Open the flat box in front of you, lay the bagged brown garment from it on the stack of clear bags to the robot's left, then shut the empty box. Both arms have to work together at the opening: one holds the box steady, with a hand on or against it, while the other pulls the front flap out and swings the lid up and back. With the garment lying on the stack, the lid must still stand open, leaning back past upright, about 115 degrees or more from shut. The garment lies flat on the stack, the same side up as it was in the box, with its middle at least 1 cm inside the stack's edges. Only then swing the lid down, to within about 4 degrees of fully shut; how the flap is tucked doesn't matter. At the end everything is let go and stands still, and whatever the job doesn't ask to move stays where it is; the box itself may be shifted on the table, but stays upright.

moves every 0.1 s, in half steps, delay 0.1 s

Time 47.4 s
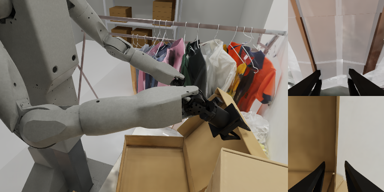C534 R583611361582557495557418500040e430596356 L562699505512599502415509551044e457603525 E500549

L503516509
L496516508
L492512503
L490512501
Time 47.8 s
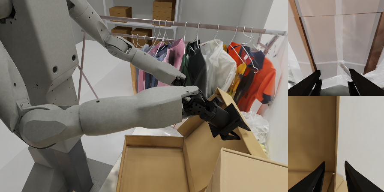C534 R583611361582557495557418500040e430596356 L565699506513599502415510551044e459602524 E500549

L490512501
L490512501
L490512501
L490510501
L490510501
L492508501
L492508501
L492506501
L494506500
L493506498
L494504500
L494504500
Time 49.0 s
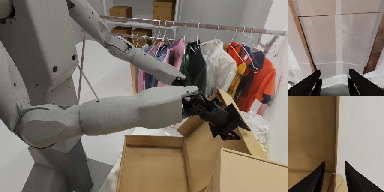C534 R583611361582557495557418500040e430596356 L565700506513599502415510551044e459602524 E500549

L494504500
L496504499
L496504499
L496504499
L496504499
L495504498
L495504498
L495504498
L496502499
L495502498503500501529
L495504498503500501529
L499500498500500500517
L504494501
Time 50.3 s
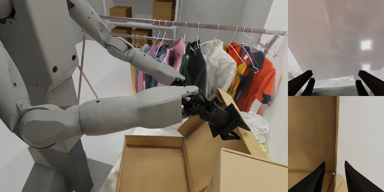C534 R583611361582557495557418500040e430596356 L563701506513599503415509552071e459603523 E500549

L504494505
L503494503
L503496503
L504474501
L503452501
